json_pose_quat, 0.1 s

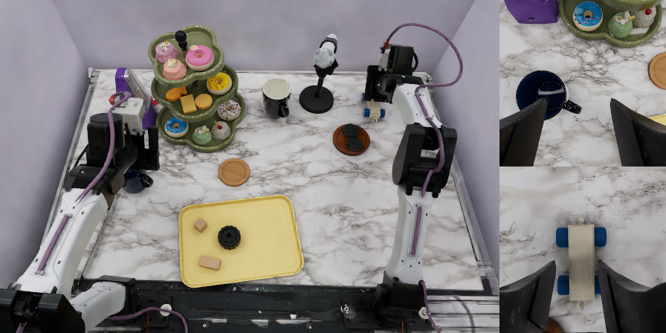R 624 -363 62, 71 -4 -70, -6 -100 0, 47. L 331 277 192, 82 -7 -57, -9 -100 -1, 71. Camera -165 16 955, 51 0 -86, 1 -100 0
{"right": {"position": [0.624, -0.363, 0.062], "rotation": [0.011, 0.921, -0.026, 0.388], "gripper": 0.047}, "left": {"position": [0.331, 0.277, 0.192], "rotation": [0.018, 0.886, -0.041, 0.461], "gripper": 0.071}}

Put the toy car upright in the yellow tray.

{"right": {"position": [0.626, -0.367, 0.055], "rotation": [0.008, 0.921, -0.016, 0.388], "gripper": 0.046}, "left": {"position": [0.329, 0.277, 0.191], "rotation": [0.017, 0.888, -0.039, 0.459], "gripper": 0.072}}
